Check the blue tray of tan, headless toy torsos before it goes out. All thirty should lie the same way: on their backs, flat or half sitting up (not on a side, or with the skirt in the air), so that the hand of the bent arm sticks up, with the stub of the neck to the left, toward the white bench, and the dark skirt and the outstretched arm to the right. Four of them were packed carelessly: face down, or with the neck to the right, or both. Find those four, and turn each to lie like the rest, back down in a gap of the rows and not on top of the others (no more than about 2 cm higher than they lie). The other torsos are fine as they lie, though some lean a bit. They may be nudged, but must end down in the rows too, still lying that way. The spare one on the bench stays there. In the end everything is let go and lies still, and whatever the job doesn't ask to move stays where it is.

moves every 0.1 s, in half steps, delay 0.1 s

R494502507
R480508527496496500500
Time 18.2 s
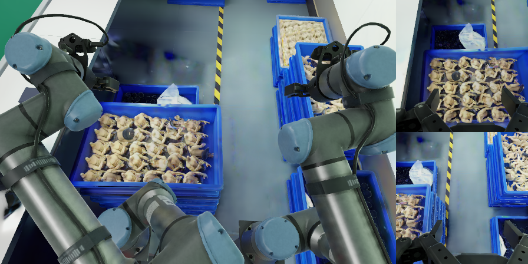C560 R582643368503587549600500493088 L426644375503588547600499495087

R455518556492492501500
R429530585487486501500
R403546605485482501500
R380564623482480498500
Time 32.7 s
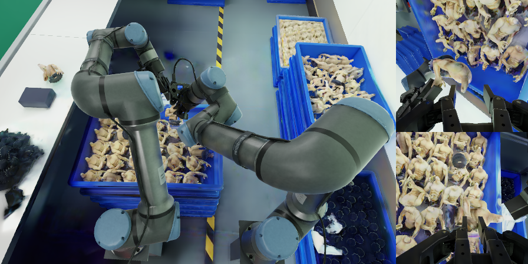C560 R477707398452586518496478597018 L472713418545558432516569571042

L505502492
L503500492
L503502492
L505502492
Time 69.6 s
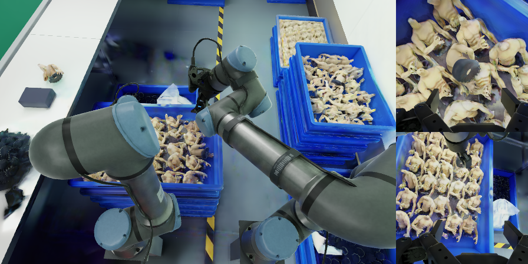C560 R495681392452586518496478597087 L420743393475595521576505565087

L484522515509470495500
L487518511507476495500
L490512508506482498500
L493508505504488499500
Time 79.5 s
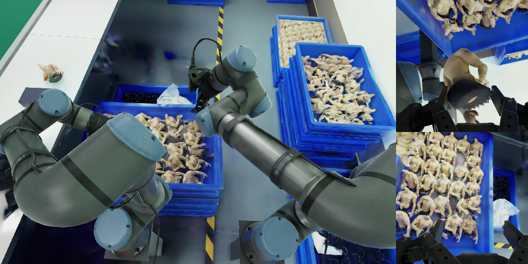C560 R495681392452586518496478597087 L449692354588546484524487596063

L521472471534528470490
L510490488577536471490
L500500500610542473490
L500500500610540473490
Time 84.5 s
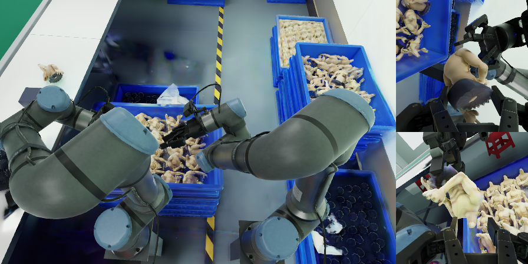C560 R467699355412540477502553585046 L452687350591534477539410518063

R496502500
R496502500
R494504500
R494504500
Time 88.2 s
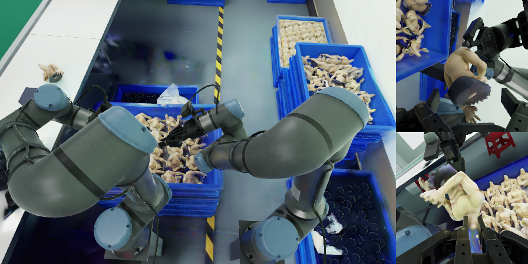C560 R465699355412540476502553585015 L450686350591534477539410518087

L471490509
L459480511502498506500
L444468515505496513500
L443456513509492524500
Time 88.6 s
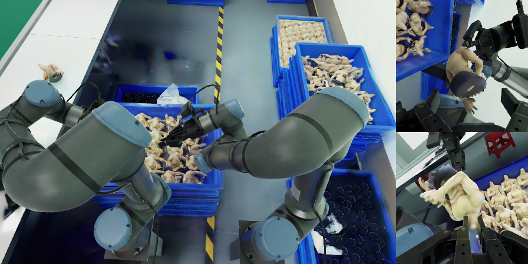C560 R465699355412540476502553585015 L443684352590536478540410518087

L455454511512490532500
L463454510512490536500
L464454512512490536500
L463454510512490536500
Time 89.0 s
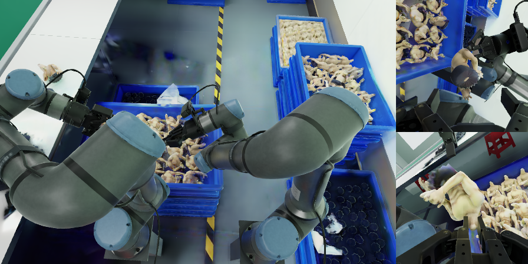C560 R465699355412540476502553585015 L435675354582555486557419514087

L465454509513490536500
L463454510513490536500
L463454510513490536500
L463452510512488538500
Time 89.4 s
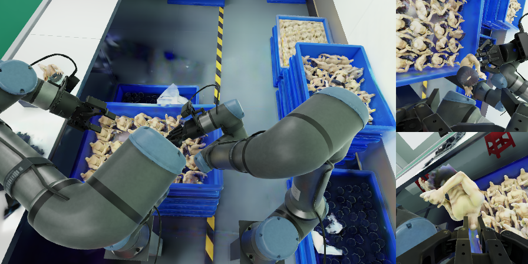C560 R465699355412540476502553585015 L428667356568573496573433512087

L465452509512488536500
L483452522514490537500
L501454532518494536500
L517454540518494536500
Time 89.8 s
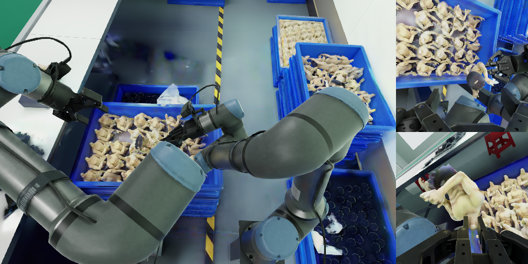C560 R465699355412540476502553585015 L423658359548587507586451513087

L517454540517494534500
L516452541518492536500
L516452541518494536500
L516452541518494536500
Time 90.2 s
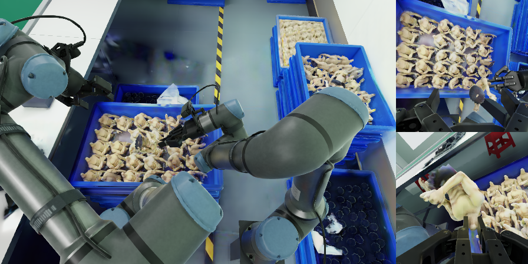C560 R465699355412540476502553585015 L426649366527594519595471512087

L516454541515494535500
L509470524511496524500
L504488511505498509500
hold
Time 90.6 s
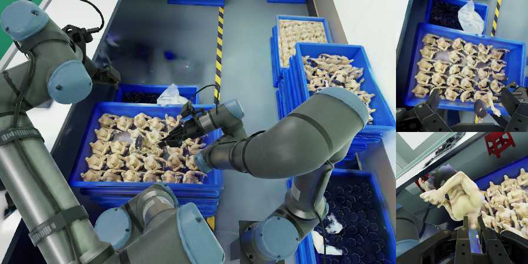C560 R465699355412540476502553585015 L429642372508596528598488513087

hold
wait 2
R498500501
R495502504496502500490
R488506509492504495490
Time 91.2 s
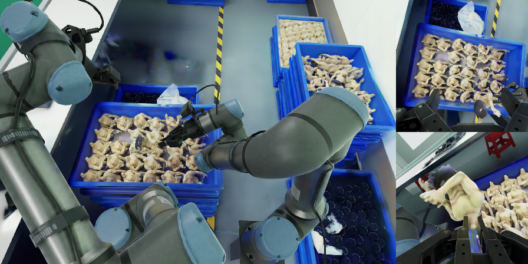C560 R465699355412540476502553585015 L429642372508595529598488513087

R482508515486506492490
R475510520483508489490
R469512527478510487490
R464516529475514484490
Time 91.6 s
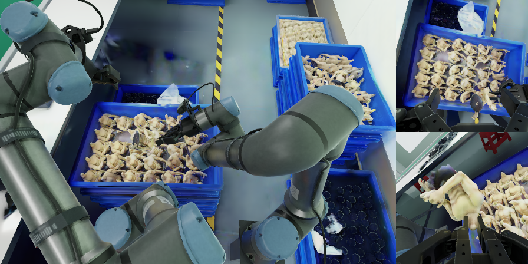C560 R461701358413543476508560579015 L429642372508595529598487513087

R461518532470516482490
R457520533467518480490
R452522537464520477490
R448524539463522476490
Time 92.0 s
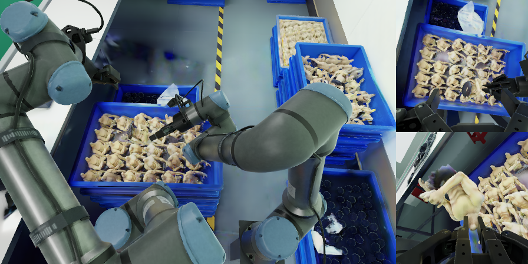C560 R454704364416548476524573564015 L429642372508595529598487513087

R445526540462524472490
R442526539460526473490
R440526540459530471490
R440528538458532469490
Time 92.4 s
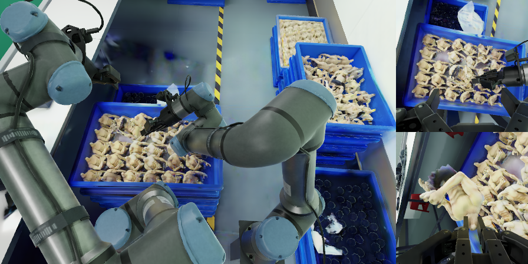C560 R444709372421557476546580539015 L429642372508595529598487513087

R439528536458534467490
R438528534458536467490
R437526532459538466490
R439526530461540464490
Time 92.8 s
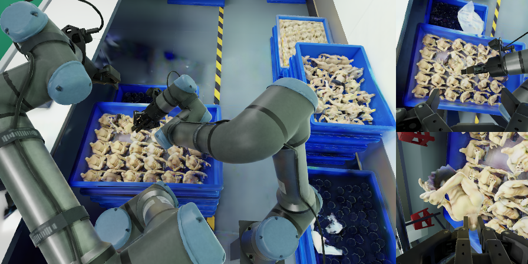C560 R433714379429566476567574504015 L429642372508595529598487513087

R440526527461540464490
R441526525463542465490
R442524522465544464490
R444522517467544463490
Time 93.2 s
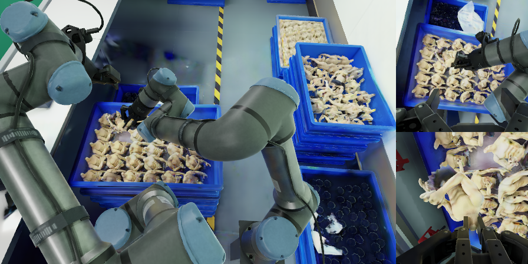C560 R422718384439575477578554469015 L429642372508595529598487513087

R446522514469546465490
R449520513472546466490
R450518510474546465490
R456516508476544466490
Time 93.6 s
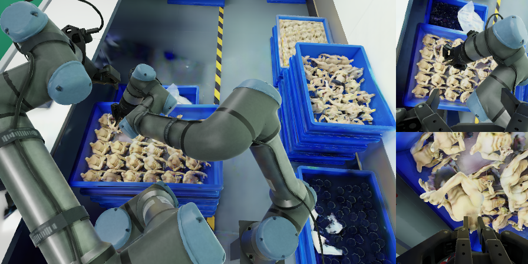C560 R412722387450584477573527437015 L429642372508595529598487513087

R457516506481544467490
R463514503483544468490
R464510501484544470490
R468510499487542471490
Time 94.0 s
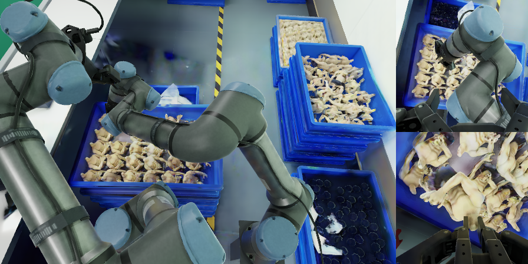C560 R404724388463590479555503417015 L429642372508595529598487513087

R470508499489540472490
R473508497492536473490
R477504496493534477490
R479504495494532479490
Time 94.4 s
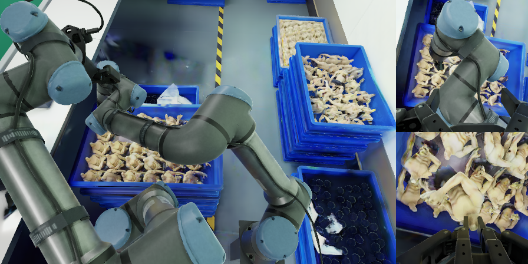C560 R399726388474594480532489406015 L429642372508595529598487513087

R483504496497530482490
R485504495498526484490
R488502496499522485490
R488500496498520488490
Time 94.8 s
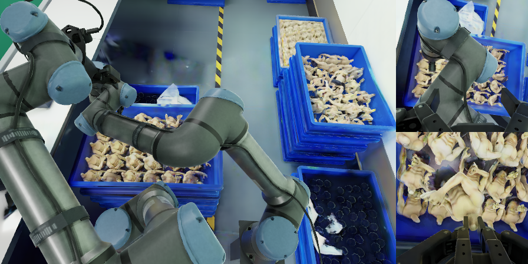C560 R396726388481597483512485402015 L429642372508595529598487513087

R492502497498516490490
R494502496499510492490
R497502497500506496490
hold
